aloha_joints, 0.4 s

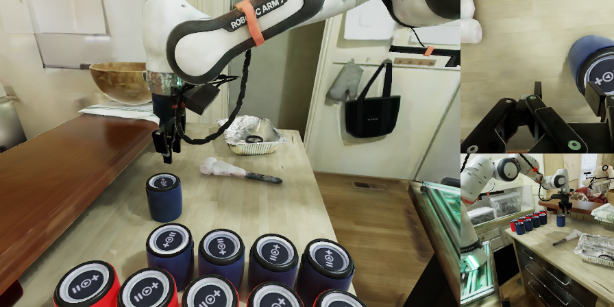R joints 10 48 6 -69 -10 120 4, 751 175 142, 6 -6 -100, -25 97 -7, 48. Camera 372 624 440, 38 -80 -45, -89 -45 4
[0.181, 0.844, 0.102, -1.202, -0.177, 2.090, 0.074, 0.57]

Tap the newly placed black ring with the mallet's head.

[0.074, 0.663, 0.121, -1.495, -0.137, 2.187, 0.001, 0.66]
